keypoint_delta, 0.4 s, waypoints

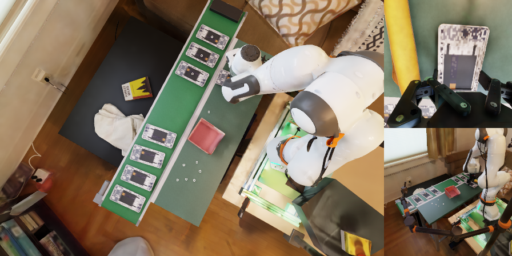R 206 1106 341, 1 100 -1, -40 0 -92, 80. Camera 1407, 0 100 10, 100 0 0

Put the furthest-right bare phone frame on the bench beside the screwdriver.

R504508496483500464514501538
